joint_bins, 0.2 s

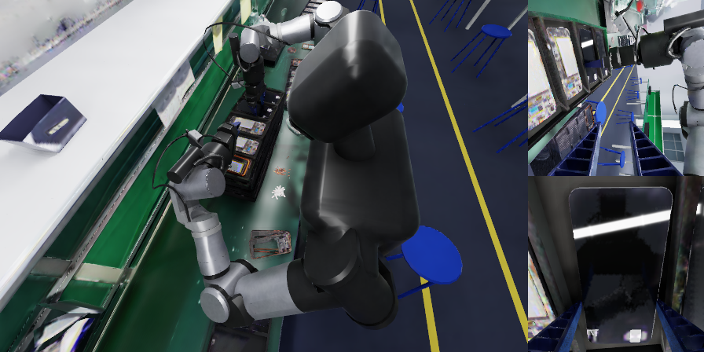R joints -78 -98 77 -93 -105 80 -66, 324 -446 237, -1 -1 -100, -17 -98 1, 78. L joints -53 26 -26 -110 87 59 36, 322 -167 393, 1 -97 -26, -15 -26 95, 32. Camera 127 285 884, 12 -50 -86, -97 -23 0

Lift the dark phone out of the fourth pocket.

128 128 128 128 128 128 128 182 128 128 128 128 128 128 128 80
